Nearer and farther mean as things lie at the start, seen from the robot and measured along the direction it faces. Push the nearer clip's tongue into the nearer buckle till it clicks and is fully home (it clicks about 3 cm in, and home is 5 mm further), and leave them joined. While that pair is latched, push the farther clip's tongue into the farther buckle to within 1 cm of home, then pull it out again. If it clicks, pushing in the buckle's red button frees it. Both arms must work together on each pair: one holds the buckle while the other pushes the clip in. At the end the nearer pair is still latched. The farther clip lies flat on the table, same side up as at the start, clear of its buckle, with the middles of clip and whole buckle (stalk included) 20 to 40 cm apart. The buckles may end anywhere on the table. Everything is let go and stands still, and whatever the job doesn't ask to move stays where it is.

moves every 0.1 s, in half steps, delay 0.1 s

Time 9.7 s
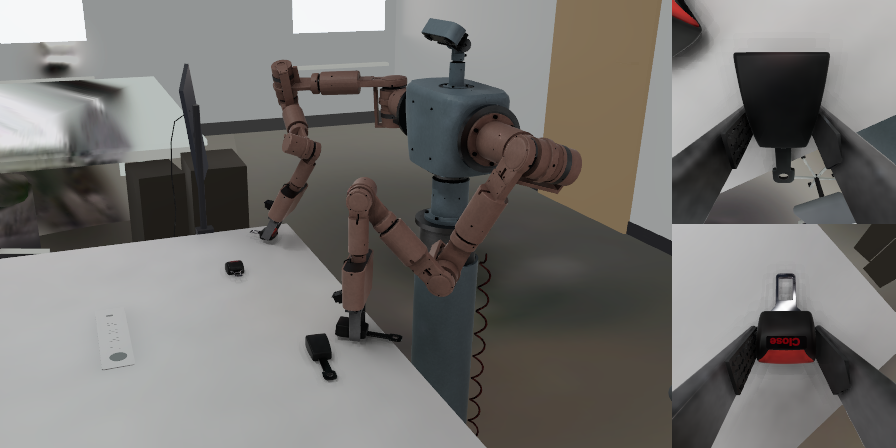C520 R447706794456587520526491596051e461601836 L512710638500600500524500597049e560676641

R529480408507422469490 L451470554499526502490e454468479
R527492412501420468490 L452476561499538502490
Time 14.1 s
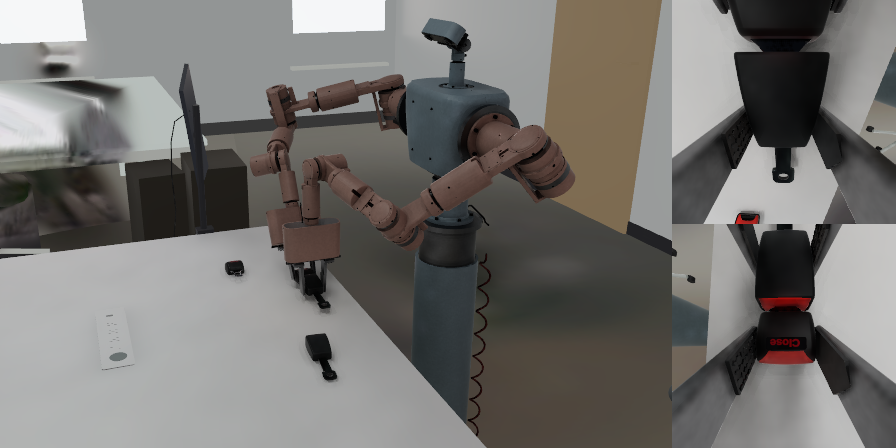C520 R478706710517587454406501467051e461620817 L485709692501600498594500533049e528638641

R500516500 L500518500
R502514501 L500516500
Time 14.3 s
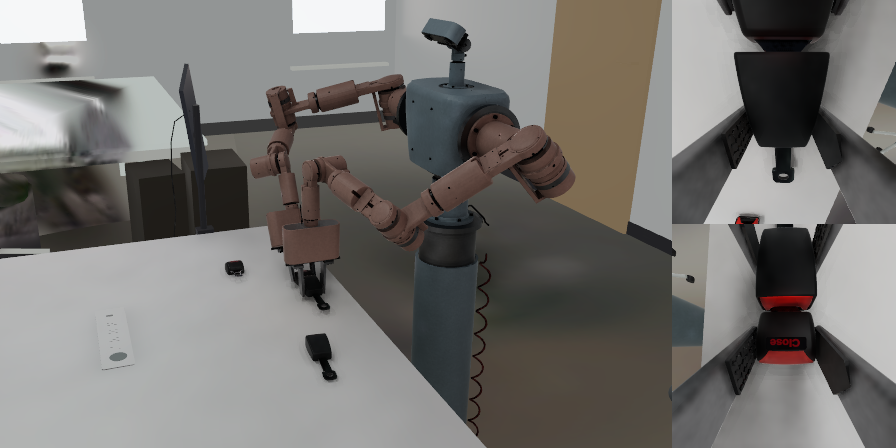C520 R478708710517587454406501467051e461621817 L484710692501600498594500534049e529638641

R500508500501500498526 L500508500501500498528
R500502500501500498526 L502502501501500498528
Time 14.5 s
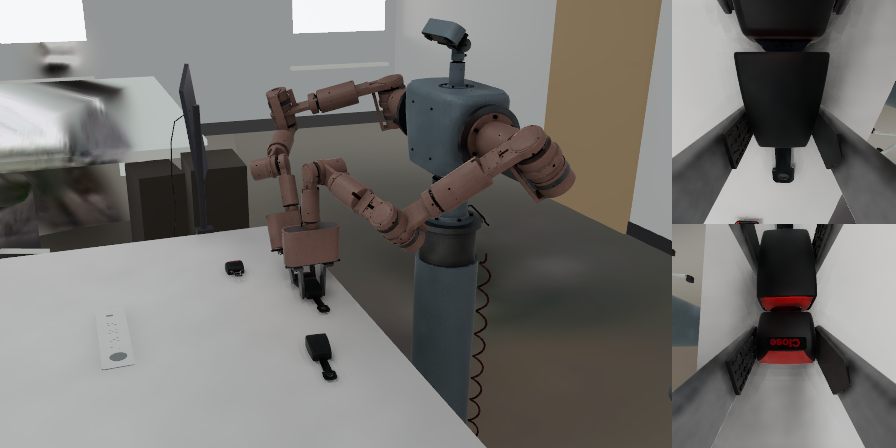C520 R478709710517587454406501467055e461622817 L484712692501600498594500534053e529639641

R503500499500502500517 L500500500500500500519
hold
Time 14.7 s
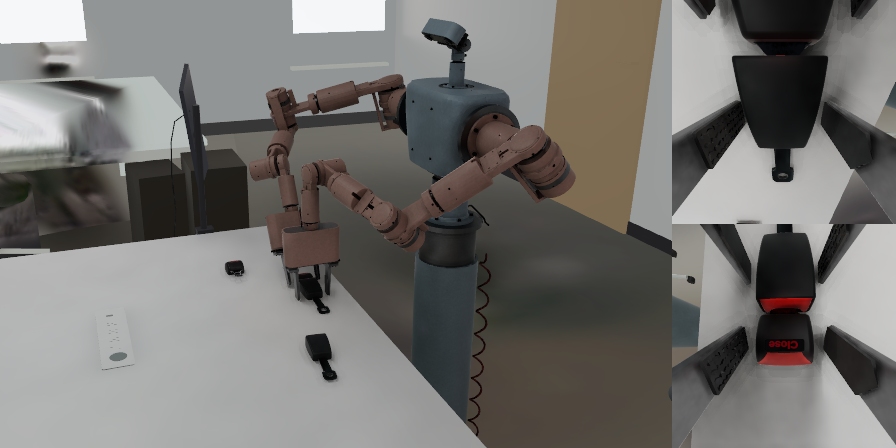C520 R478709710517587454406501467075e461622817 L484712692501600499594499533076e529639641

hold
hold
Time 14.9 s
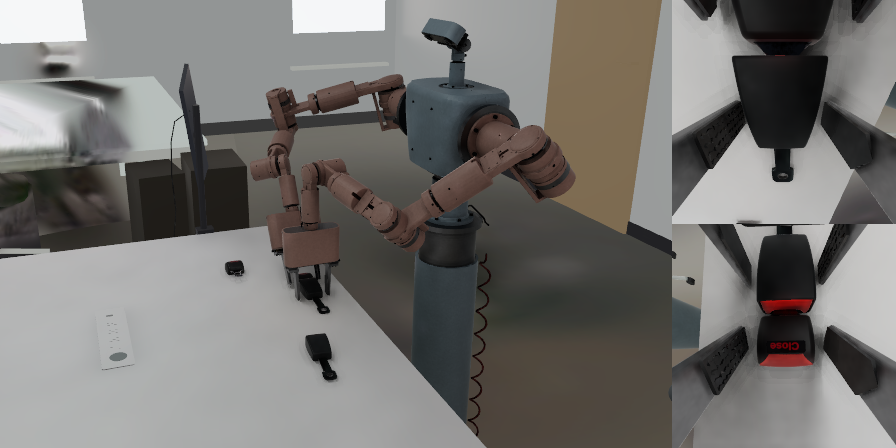C520 R478709710517587454405501468075e461622817 L484712692501600499594499533076e529639641

hold
R497488508 L500478500
R495476513 L500456500
